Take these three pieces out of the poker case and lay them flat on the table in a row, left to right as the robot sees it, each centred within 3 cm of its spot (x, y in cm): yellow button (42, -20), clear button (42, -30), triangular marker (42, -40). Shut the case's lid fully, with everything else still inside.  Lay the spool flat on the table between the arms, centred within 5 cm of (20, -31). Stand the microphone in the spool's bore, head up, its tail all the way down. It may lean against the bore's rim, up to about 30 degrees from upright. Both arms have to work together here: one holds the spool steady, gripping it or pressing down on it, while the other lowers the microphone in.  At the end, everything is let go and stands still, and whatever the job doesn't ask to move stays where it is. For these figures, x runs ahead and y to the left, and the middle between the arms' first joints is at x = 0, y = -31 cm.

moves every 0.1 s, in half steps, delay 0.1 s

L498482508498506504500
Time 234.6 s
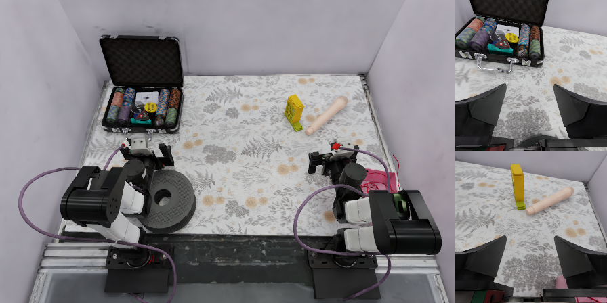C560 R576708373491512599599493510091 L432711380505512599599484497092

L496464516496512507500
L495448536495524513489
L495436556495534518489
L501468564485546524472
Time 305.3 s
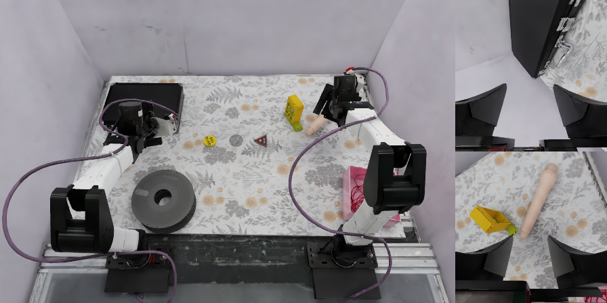C560 R585699406522568569589515456066 L417691392493563577515577438091

R528522510449540520500 L540568367414484484500
R527520505450538519500 L538570364411484485500
R526524498453536516500 L539570360408484486500
R523524494456532515500 L540564356410486487500
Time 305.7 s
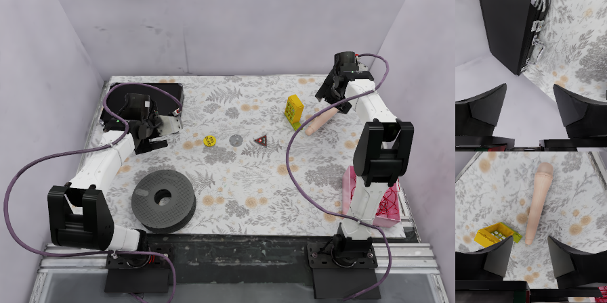C560 R588700415525581553578515440066 L422692384495581558525557422091

R522536498461528514500 L539556353410486487500
R522546505465524511500 L542548351411486485500
R523562512470518509500 L545548350414486484500
R522572518478514507500 L547546346418488484500
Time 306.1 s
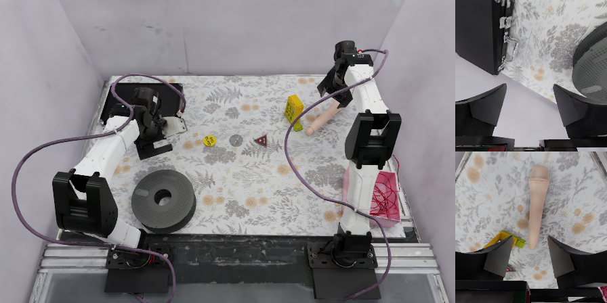C560 R591703422526588540570511430066 L426695374496594534533533411091

R518574509479510505500 L547554346431492489500
R514566503482508504500 L548558349442494490500
R509538496487504502500 L539564365454496494500
R507518488490504502500 L530568374460496495500
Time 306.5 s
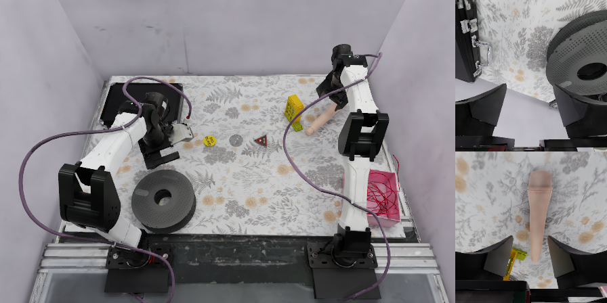C560 R594714427526591533567508426066 L432701364500599515536514408091

R504504480492504503500 L518544401469496495500
R506500480493504501500 L513526423475496496500
R505500482493504501500 L510514438478498495500
R505500482493504501500 L508512437477498497500
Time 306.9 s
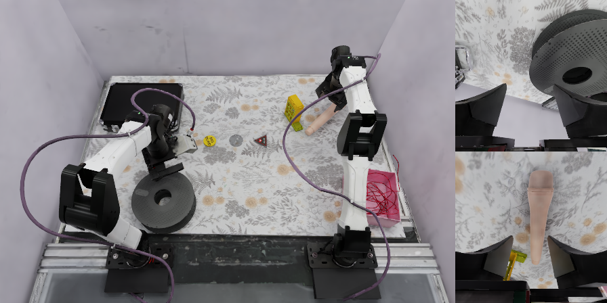C560 R594716427525591532567507426066 L434706358500600510538509408091

R505500482495502502500 L508512434477500497500
R504498488 L508512432476500499500
R504498493 L507510436476500499500
R499494497 L500506448479500500500
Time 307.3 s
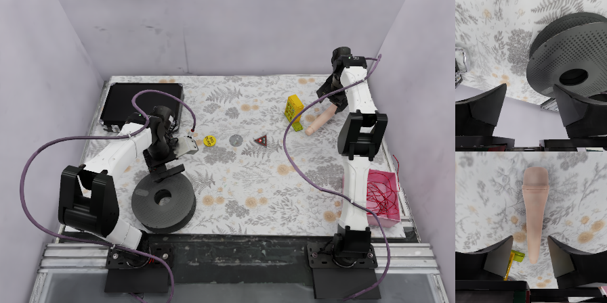C560 R595717425525592529566506425066 L435707356502600508538507408091

R496494498 L494504461483498502500
R496492498 L493502471487500502500
R496492498 L494500481492500503500
R497490501 L496500491
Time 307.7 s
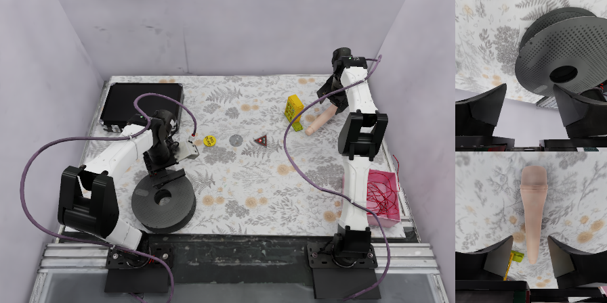C560 R595717424525593528566505425066 L435707351502600501539501408091

R497484505
R499484506
R500488504 L498500504
R502494505 L500500504
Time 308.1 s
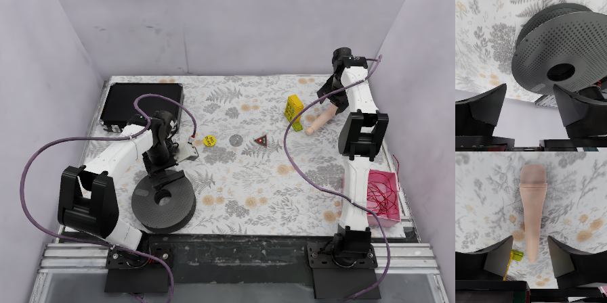C560 R595716424525593528566505425066 L435707350501600500539499408091

R500498504 L500500504
R500502504 L500500504
R500502504
R503502504
R503502504
R501502503
R500502504
